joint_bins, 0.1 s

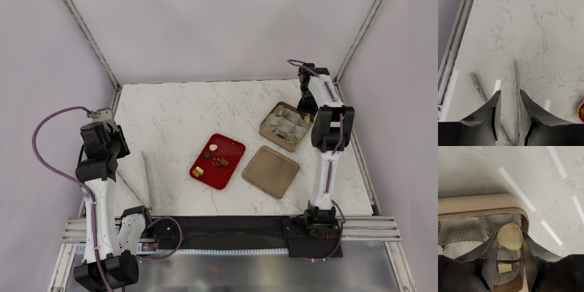R joints -2 134 121 -69 22 32, 457 -358 76, 12 -36 -93, -58 -78 23, 30. L joints 15 45 52 -43 -1 0, 237 365 234, 79 20 -58, 26 -97 0, 23. Camera -190 -5 945, 50 4 -86, 0 -100 -4

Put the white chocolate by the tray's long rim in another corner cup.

128 129 121 134 128 128 58 128 128 128 128 128 128 69
